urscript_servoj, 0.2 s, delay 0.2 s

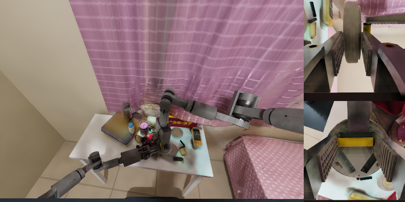R joints -37 94 42 -79 46 99 -39, 399 -56 163, -1 -1 -100, 94 34 -1, 43. L joints 73 112 -80 -50 -117 49 37, 391 -26 134, 32 -95 0, 1 1 100, 21. Torso joints 206. Base. Camera 58 0 825, 73 0 -68, 0 -100 0
servoj([-0.6460, 1.6447, 0.7390, -1.3739, 0.7974, 1.7328, -0.6779]) # right
rq_move(118) # right
servoj([1.2665, 1.9462, -1.3963, -0.8724, -2.0405, 0.8546, 0.6495]) # left
rq_move(190) # left
set_torso([0.206])
set_base([0.000, 0.000, 0.0000])

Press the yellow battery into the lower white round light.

servoj([-0.6459, 1.6583, 0.7394, -1.3401, 0.7943, 1.7165, -0.7012]) # right
rq_move(136) # right
rq_move(255) # left
set_base([0.000, 0.000, -0.0002])
